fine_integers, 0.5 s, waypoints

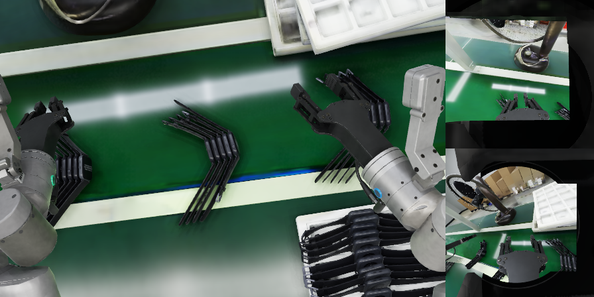R 525 -143 187, 87 41 -29, 26 -86 -44, 56. L 573 259 138, 80 8 -60, 18 -98 12, 17. Camera 301 -28 847, 23 4 -97, -12 -99 -7
52497,-14270,18711,-21752,414,-14435,5612,57298,25864,13767,27691,3336,13968,1736

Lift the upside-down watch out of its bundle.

48926,-7473,17817,-19573,1749,-11517,5562,57784,29018,10458,29242,7547,10005,1618
